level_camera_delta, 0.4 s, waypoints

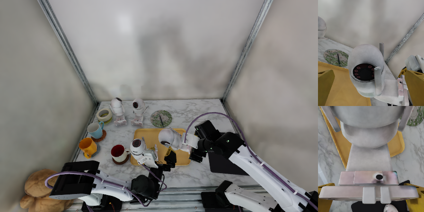R 163 644 323, -28 87 40, 33 -30 89, 88. L -2 585 284, 23 -8 97, 82 -52 -24, 92. Camera 841, -2 72 69, 100 2 0

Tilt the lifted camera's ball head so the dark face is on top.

R493475485505495507458 L507498492502501500501
